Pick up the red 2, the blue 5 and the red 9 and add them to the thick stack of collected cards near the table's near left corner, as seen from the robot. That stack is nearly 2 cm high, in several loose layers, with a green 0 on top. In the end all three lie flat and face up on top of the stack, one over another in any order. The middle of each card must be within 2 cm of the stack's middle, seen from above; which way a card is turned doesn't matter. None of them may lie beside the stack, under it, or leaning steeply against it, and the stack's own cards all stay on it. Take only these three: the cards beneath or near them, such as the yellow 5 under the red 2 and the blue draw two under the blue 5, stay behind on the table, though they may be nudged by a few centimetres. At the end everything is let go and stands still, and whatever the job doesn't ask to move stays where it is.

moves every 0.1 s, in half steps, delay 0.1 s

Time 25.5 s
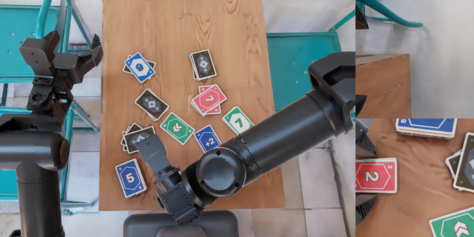C577 R501687247500600500585500552061e575593277 L439659347511529595599499489095e432652205

R502508502
R500506500
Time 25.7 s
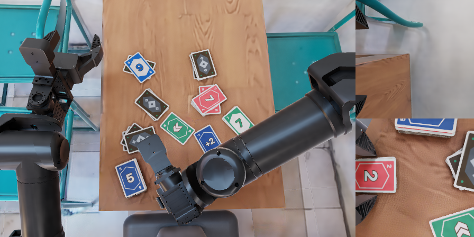C577 R501687247500600500586500552061e575594276 L439659347511529595599499489095e432652205

R500502500
hold
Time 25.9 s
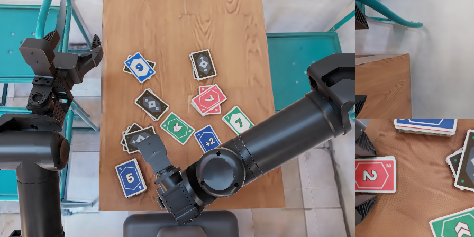C577 R501688247500600500586500552061e575594276 L439659347511529595599499489095e432652205

hold
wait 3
R500500500500498500488
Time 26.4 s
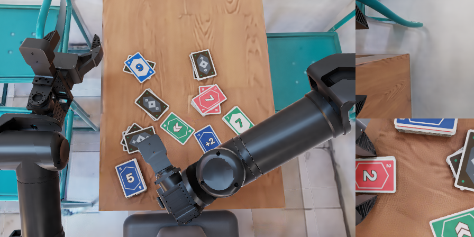C577 R501688247500600500586500552061e575594276 L439659347511529595599499489095e432652205

R500500500500498500488
R500500502500500500491
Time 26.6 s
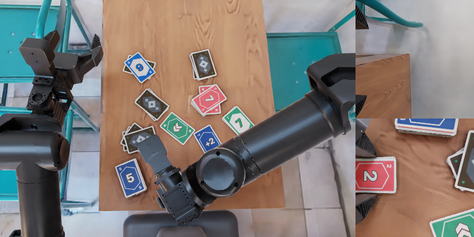C577 R501688247500600500585500552056e575594276 L439659347511529595599499489095e432652205

hold
hold
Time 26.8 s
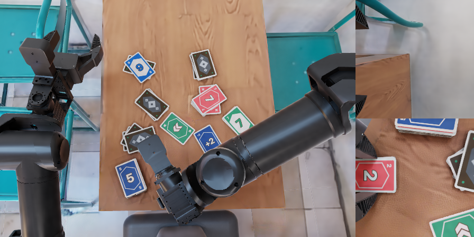C577 R501688247500600500585500552053e575594276 L439659347511529595599499489095e432652205

hold
R500490502
R500480502
R500466500
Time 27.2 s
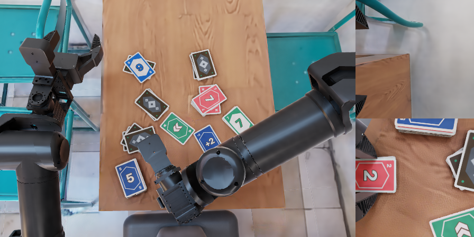C577 R501687247500600500585500552053e575593277 L439659347511529595599499489095e432652205

R500458498
R498464500
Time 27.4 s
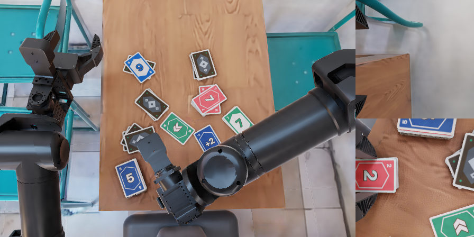C577 R502684247500600499585500552053e576592277 L439659347511529595599499489095e432652205

R498474502
R500486500e496482504
